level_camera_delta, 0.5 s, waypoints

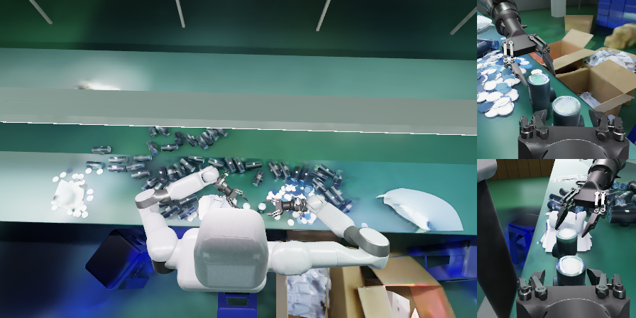R 167 1227 204, -87 49 -1, 0 3 100, 69. L 43 1222 221, 71 48 -52, -58 -1 -81, 69. Camera 1330, 1 92 40, 100 -1 0

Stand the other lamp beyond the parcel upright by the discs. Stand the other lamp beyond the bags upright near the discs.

R508446549533477462501 L421447559542528519501
